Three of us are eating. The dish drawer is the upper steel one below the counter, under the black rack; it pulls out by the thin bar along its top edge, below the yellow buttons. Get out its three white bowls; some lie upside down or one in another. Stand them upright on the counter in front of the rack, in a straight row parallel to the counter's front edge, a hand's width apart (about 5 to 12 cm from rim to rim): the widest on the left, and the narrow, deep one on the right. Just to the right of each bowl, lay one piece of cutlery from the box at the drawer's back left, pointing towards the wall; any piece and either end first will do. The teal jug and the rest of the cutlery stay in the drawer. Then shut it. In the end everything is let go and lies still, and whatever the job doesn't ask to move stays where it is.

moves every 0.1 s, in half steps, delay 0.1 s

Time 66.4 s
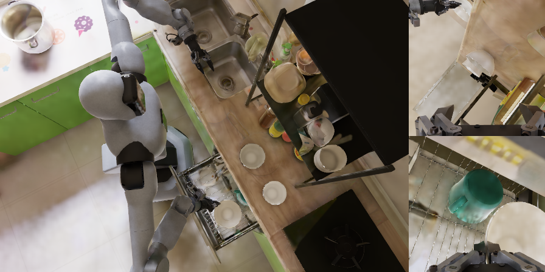C577 R518898252564577503558454433004e444777192 L506830408550520416557566549085e405752466

R463432514498460499497
R465432515500460500497
R464434517499462502497
R466434517498462501497
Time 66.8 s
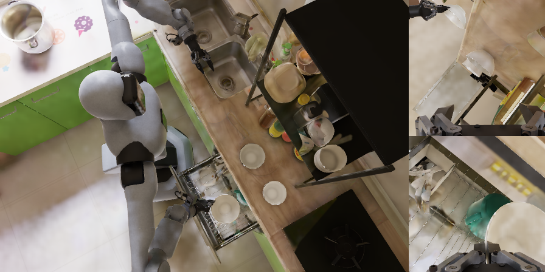C577 R511884256560577521575454453004e448752193 L506830408550520416557566549085e405752466

R466434524500462500497
R468434524500462500497
R469436529500462500497
R474434534498462499497
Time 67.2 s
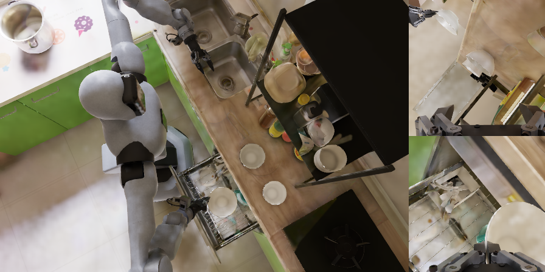C577 R503869263550577540586454479004e452728200 L506830408550520416557566549085e405752466

R481434547498462499497e490428537
R486432556501460498497e482438534
R495432571501460496497
R500436581501462498497
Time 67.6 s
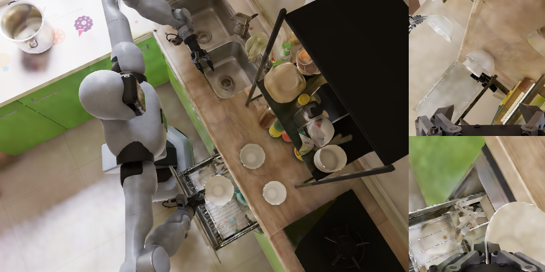C577 R498856274536578551589455505004e451715207 L506830408550520416557566549085e405752466

R505450585502470499497
R512464576501478496497
R513470572501480496497
R508478552502486499497
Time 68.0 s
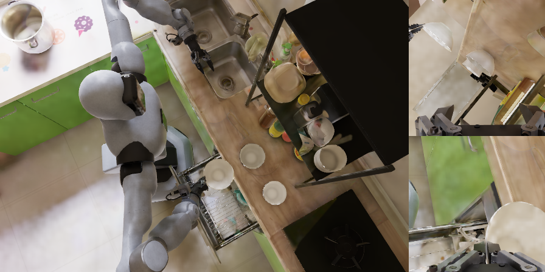C577 R499848290526577558586455521004e451714209 L506830408550520416557566549085e405752466

R513484551501490498497e500534477
R516488563501490498497e506556464
R519482580503488497497
R514488554502492499497
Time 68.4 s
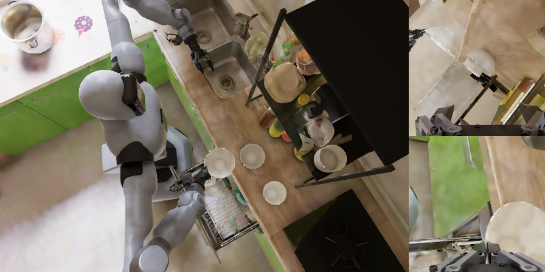C577 R501846299523578559585455527004e452720204 L506830408550520416557566549085e405752466

R516488554502494499497
R522496562
R527490576502494499497
R518490553504496499497
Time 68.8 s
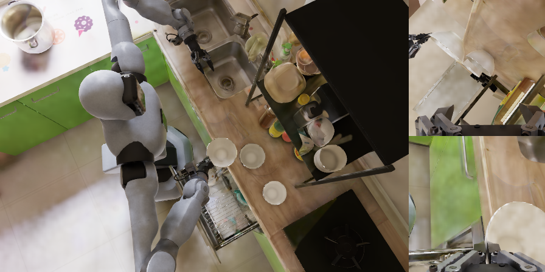C577 R504845313519578560584455531004e460734200 L506830408550520416557566549085e405752466

R521494552503496497497e565508520
R524498563
R523496573501494498497
R516498548500494500497
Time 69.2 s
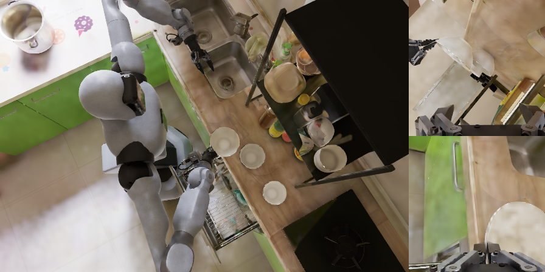C577 R508844325518577561583454533004e476736206 L506830408550520416557566549085e405752466

R520498547500496500497
R526496561501496498497
R528494572501494496497
R520496549
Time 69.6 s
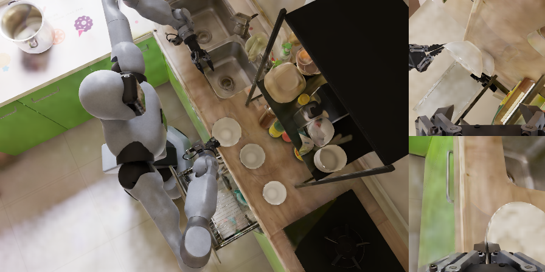C577 R511844335516577561582455535004e489733216 L506830408550520416557566549085e405752466

R522500548501496498497
R525504561500496500497
R529502568501496498497
R523502550
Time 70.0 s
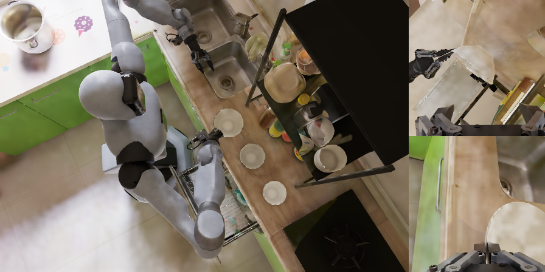C577 R514845348514577562581455538004e500733228 L506830408550520416557566549085e405752466

R517516528
R511528513501498498497
R508530508
R508524508
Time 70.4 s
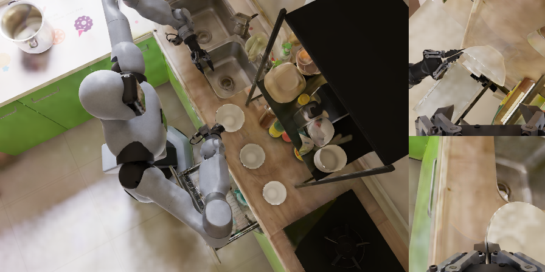C577 R516849352514577562580454539004e506735234 L506830408550520416557566549085e405752466

R507520506
R507516506
R507512506
R505508505
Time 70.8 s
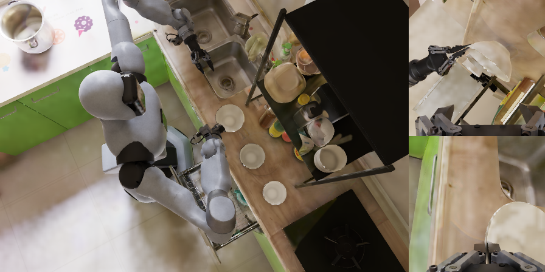C577 R516853353514577562580454539004e508738236 L506830408550520416557566549085e405752466

R505508504
R507508504
R507508504
R505506504
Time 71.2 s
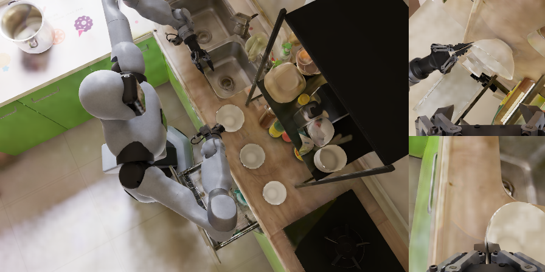C577 R516855353514577562580454539004e509739237 L506830408550520416557566549085e405752466

R505502504
R506500502
R504500501
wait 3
R502500501500500500525
R502500501500500500525
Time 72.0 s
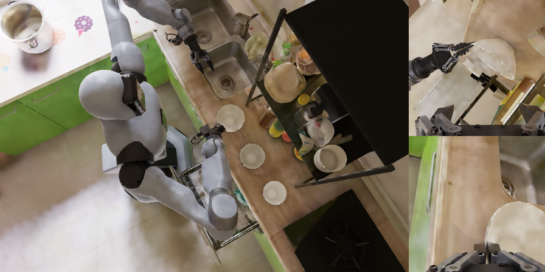C577 R517856354514577562580454539007e510740238 L506830408550520416557566549085e405752466

R500500500500500500520
R498500499500500500506
hold
hold
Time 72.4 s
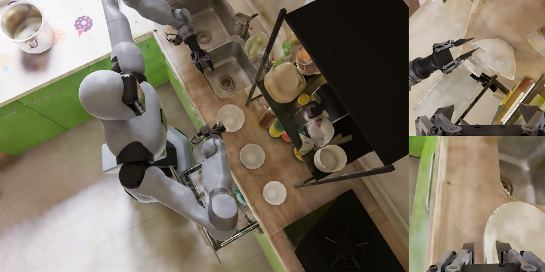C577 R517856354514577562580454539028e507739234 L506830408550520416557566549085e405752466

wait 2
R490464470503500503500
R479428440507500504500
R469428441520502510500
R451446453531502517500
R448458450532502519500
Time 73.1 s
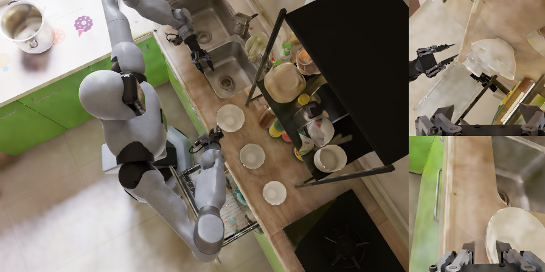C577 R510842343508568573583455533028e492739217 L506830408550520416557566549085e405752466

R451456453534502520500
R453456454534504520496
R455456454532504519500
R454454456534502520495
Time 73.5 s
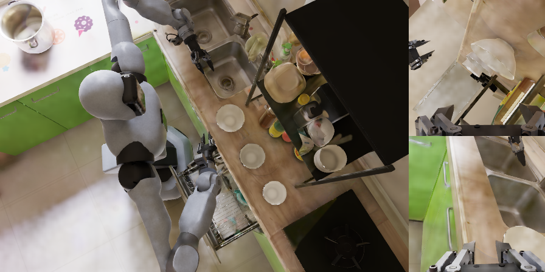C577 R499833333500549587589461522025e466751199 L506830408550520416557566549085e405752466

R456452457534502520500
R459456455532504519500
R460452458534504518500
R484470477522504510500
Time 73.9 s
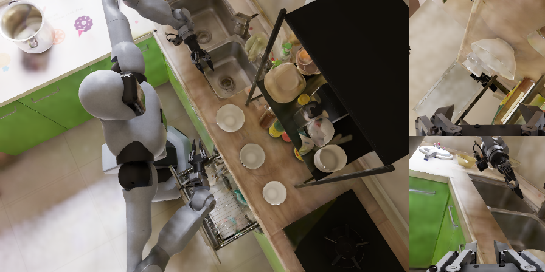C577 R488823324494526596595471514023e438770191 L506830408550520416557566549085e405752466

R505492491506504502500e467526505
Re489512503
hold
hold
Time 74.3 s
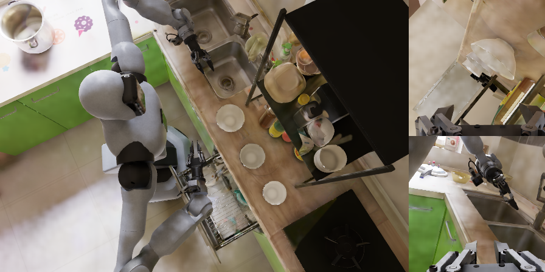C577 R488822323495523597595471511023e427779192 L506830408550520416557566549085e405752466

hold
R520524489496508501500e491512504
R571588453482526505500e472540511
R623670408469550514500e454576524
R642740371461564522500e447610541
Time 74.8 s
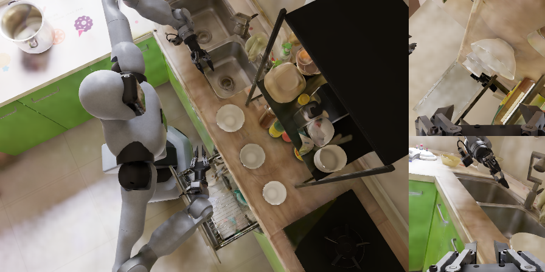C577 R502841313512536592597475497023e423787195 L506830408550520416557566549085e405752466

R615792362455568533500e456636560
R557678422475540522500e478586542
R523684448478532525500e492588550
R515756448464536533500e505620578
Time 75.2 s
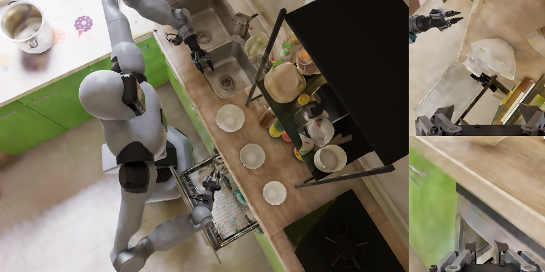C577 R519888292533562571594488467023e417809206 L506830408550520416557566549085e405752466

R479772480464532540500e516626592
R474698511472518527500e524594577
R483614518483508516500e521556550
R493544509494502507500e511522520
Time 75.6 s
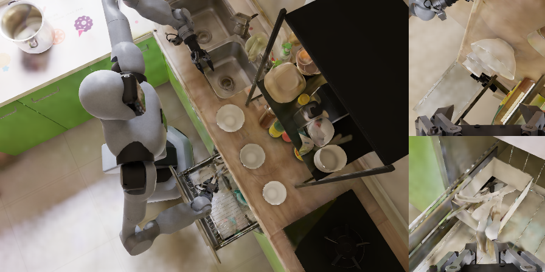C577 R514931291527582551589499454023e419826219 L506830408550520416557566549085e405752466

R504508499
hold
hold
hold
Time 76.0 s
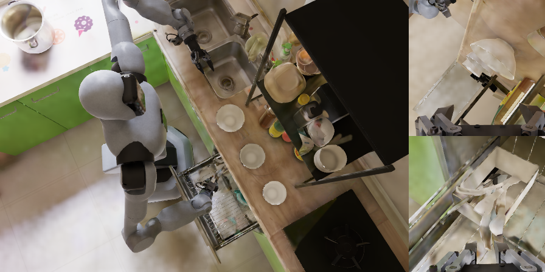C577 R514932290527582550589499454023e421829221 L506830408550520416557566549085e405752466

R504512509
R506520516
R505522518
R504518514
R503514511
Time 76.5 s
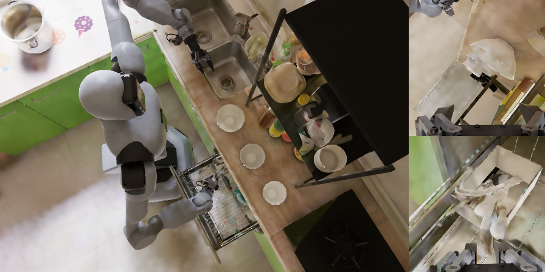C577 R515936293527582550589499454023e422831224 L506830408550520416557566549085e405752466

R502512509
R502510507
R502508507
R502508509
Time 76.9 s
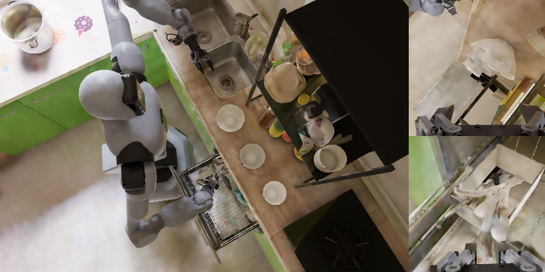C577 R516938294527582550589499454023e423833225 L506830408550520416557566549085e405752466

R502508507
R502508507
R501504504500500500477
R499502502500500500477
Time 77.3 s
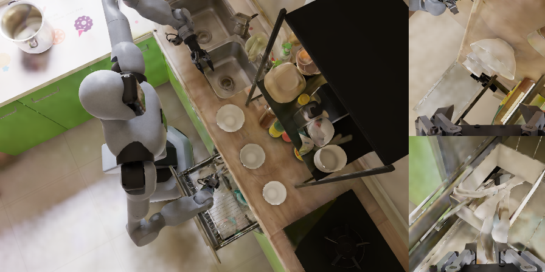C577 R516940296527582550589499454012e424833226 L506830408550520416557566549085e405752466

R499500502500500500488
R499500502500500500495
R499500502500500500496
R498500501502500501496
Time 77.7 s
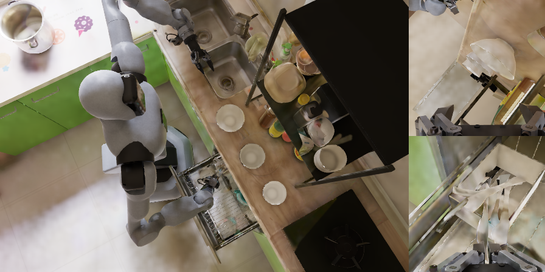C577 R516940295527582550589499454005e424834226 L506830408550520416557566549085e405752466

hold
hold
hold
hold
R480476469
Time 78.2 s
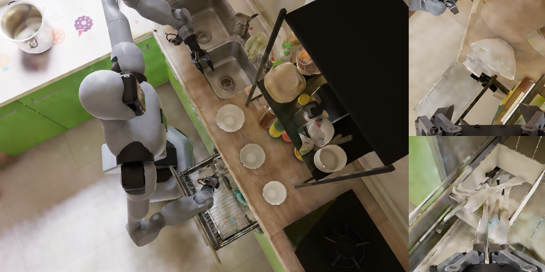C577 R516940295527582550589499454005e422831224 L506830408550520416557566549085e405752466

R459452439
R450442418
R454438421
R458434422
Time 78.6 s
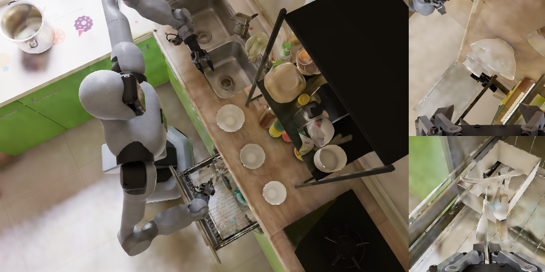C577 R507929282527582551589500454005e415821215 L506830408550520416557566549085e405752466

R463432423
R468428422
R468428422
R482458453
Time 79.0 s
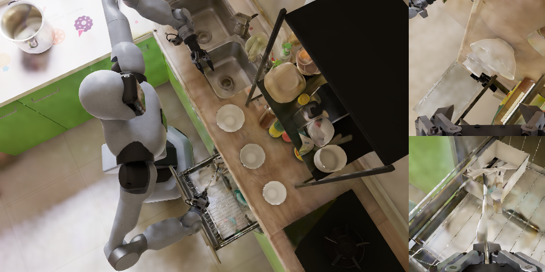C577 R500914266527582551589500454005e409806206 L506830408550520416557566549085e405752466

R496488484
hold
hold
hold
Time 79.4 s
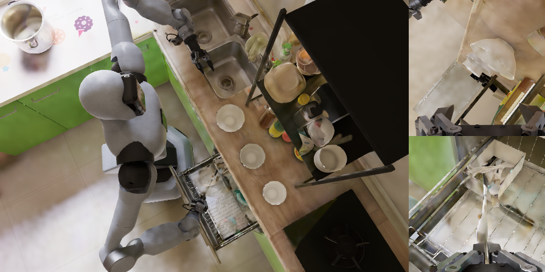C577 R499913265527582551589500454005e405798204 L506830408550520416557566549085e405752466

hold
R502462463500510494496
R503428430504522487496
R501416413504524485496
R501416413504526485496
R503416414502526484496
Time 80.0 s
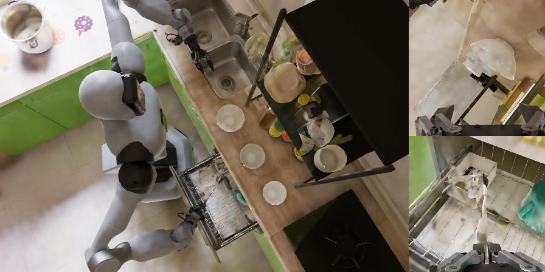C577 R500896249543576548579493440005e393789207 L506830408550520416557566549085e405752466

R501416415502524484496
R503414416504524485496
R503414414504526485496
R513414416502526484496
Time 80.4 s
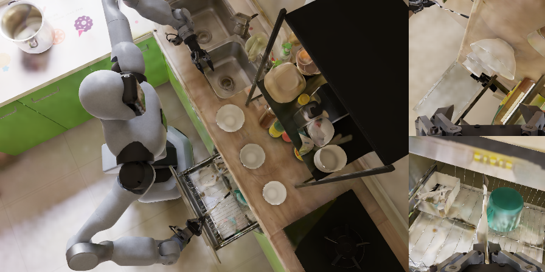C577 R500880234558570543568488428005e380783214 L506830408550520416557566549085e405752466

R523414419504526485496
R546416432504526485496
R563422439502526484496
R571440468502518486496
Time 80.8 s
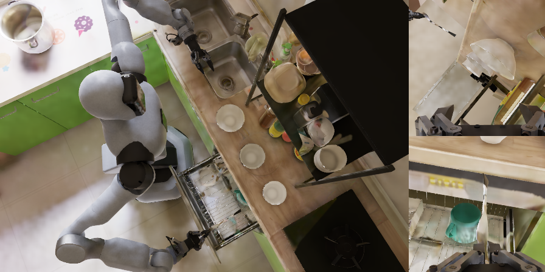C577 R508861217574560531549484415005e374783220 L506830408550520416557566549085e405752466

R570462488502512492496
R571470499502508494496
R549480501502506494496
R549490510
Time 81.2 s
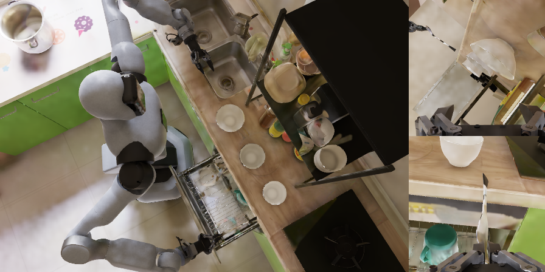C577 R520855215578556526543482411005e378788218 L506830408550520416557566549085e405752466

R562498517501502498496
R573494522501502496496
R548498515
R549500518
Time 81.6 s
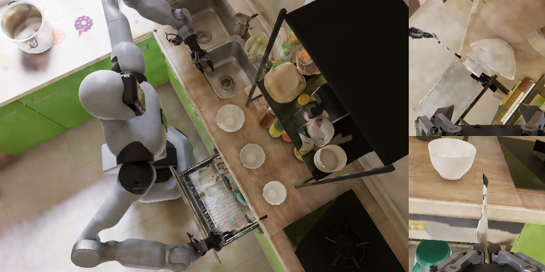C577 R532854219580555526541482410005e386793213 L506830408550520416557566549085e405752466

R561506521
R569504530
R547504519
R547504519
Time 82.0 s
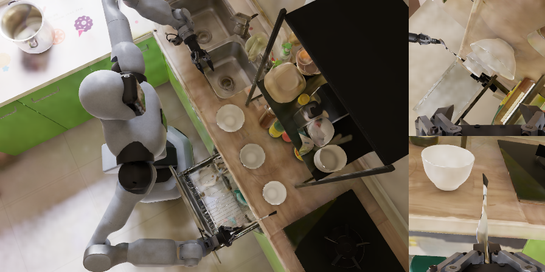C577 R544854224580554526541482410005e396797208 L506830408550520416557566549085e405752466

R559508521
R569504528501502498496
R548504520
R546506521
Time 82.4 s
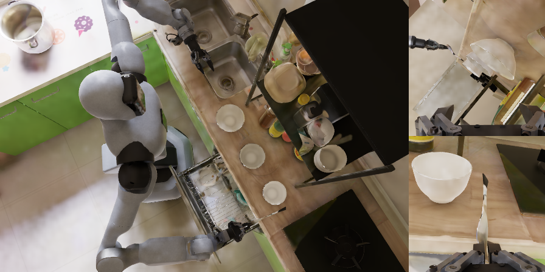C577 R555855228580554525540483410005e406800205 L506830408550520416557566549085e405752466

R559508521
R566504525
R549504518
R534516514
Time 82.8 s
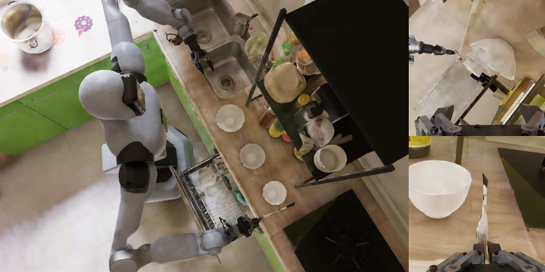C577 R566856233580554525540483410005e416803203 L506830408550520416557566549085e405752466

R526526509
R524526509
R521518506
R518514503
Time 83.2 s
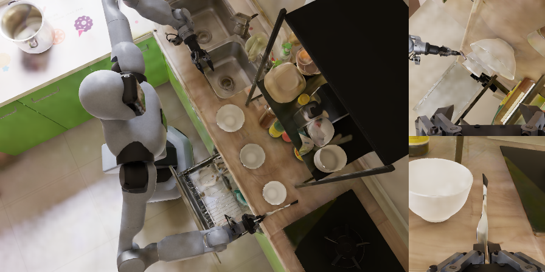C577 R571861235580554525539483410005e422805202 L506830408550520416557566549085e405752466

R514512502
R512510501
R510508501
R510506501e511498497
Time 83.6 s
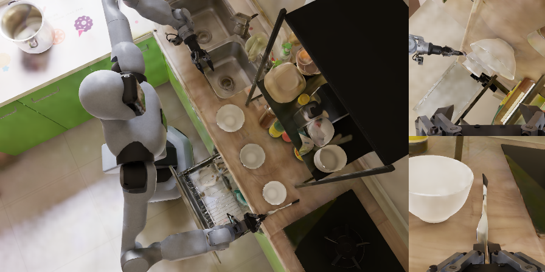C577 R573863236580554525540483410005e425807203 L506830408550520416557566549085e405752466

R508508502e511498497
R508508502
R508506500
R507502498
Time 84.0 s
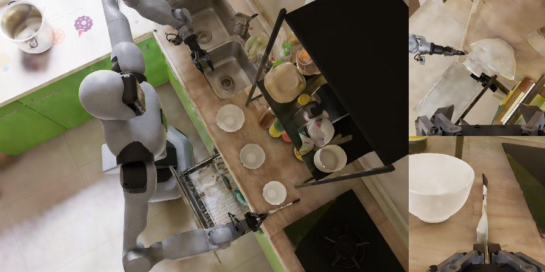C577 R574864237580554525540483410005e426807202 L506830408550520416557566549085e405752466

hold
hold
hold
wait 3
R500500500500500500520
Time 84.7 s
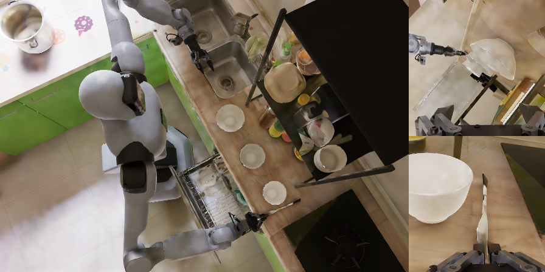C577 R575864236580554525539483410005e427807202 L506830408550520416557566549085e405752466

R500500500500500500520
R500500500500500500515
hold
hold
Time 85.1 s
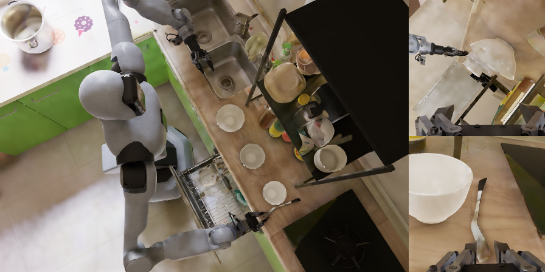C577 R575864236580554525539483410023e427807202 L506830408550520416557566549085e405752466

hold
hold
R480474490
R459450482498498499500
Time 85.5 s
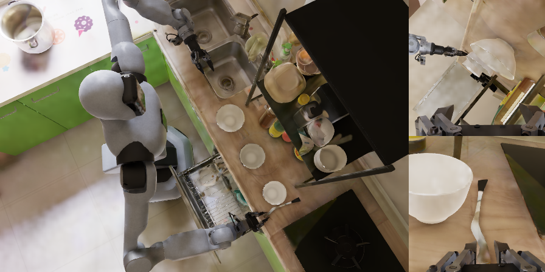C577 R573863235580554525539483410023e424805202 L506830408550520416557566549085e405752466

R445442481493488494500
R438450485492482492500
R435456480490480491500
R435454482490480491500
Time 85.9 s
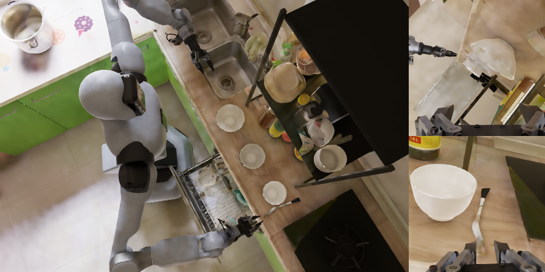C577 R562851232580551531548475416023e414798201 L506830408550520416557566549085e405752466

R461476485493490494500
R487494494
R498500501
hold
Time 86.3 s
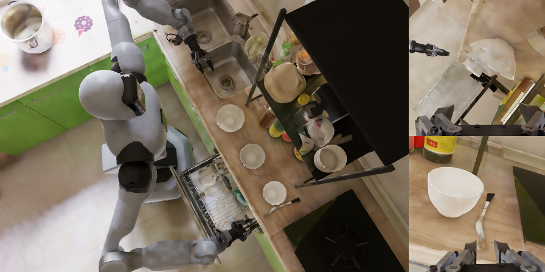C577 R557848231580549534551472419023e408796202 L506830408550520416557566549085e405752466

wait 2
R494516500499500504500e499504502
R479558500497498510500e497522512
R459614511498494516500e494546523
R442662529498490522500e497566534
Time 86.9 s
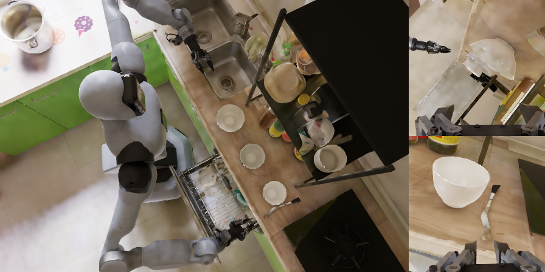C577 R554856231577554534554472421023e407799204 L506830408550520416557566549085e405752466

R425694562498484529500e503580542
R414710600499478533500e513588551
R406706636501470534500e523592558
R403688660502464532500e533588561
